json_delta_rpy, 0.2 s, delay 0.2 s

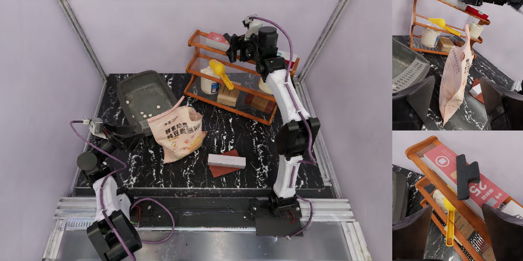R 574 -146 346, 87 42 -26, 43 -90 -2, 77. L 229 246 264, 73 -66 18, -67 -63 41, 74. Camera -174 4 948, 51 2 -86, 1 -100 -2

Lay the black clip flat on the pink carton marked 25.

{"right": {"position": {"x": -12.9, "y": -6.1, "z": 5.2}, "rotation": {"roll": 0.0, "pitch": -0.3, "yaw": 0.1}, "grip": 0.94}}
